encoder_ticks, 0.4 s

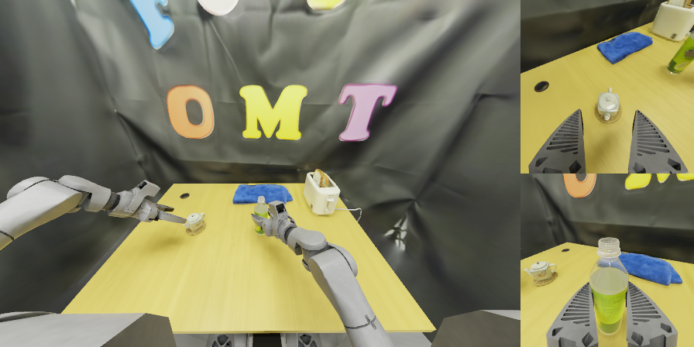R joints -88 -4 -22 -134 -7 -50 9, 386 19 138, 81 41 -43, 45 -89 -1, 69. L joints 86 66 -21 -104 -31 46 -52, 372 398 142, 50 -40 -77, -62 -79 0, 103. Base. Camera -118 26 648, 86 -1 -50, -1 -100 1
1044,2000,1803,528,1970,1477,2145,69,3029,2802,1814,867,1697,2577,1456,103,0,0,2048

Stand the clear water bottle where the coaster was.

1106,2029,1779,606,1965,1484,2133,65,3029,2802,1814,867,1697,2577,1456,105,0,0,2048
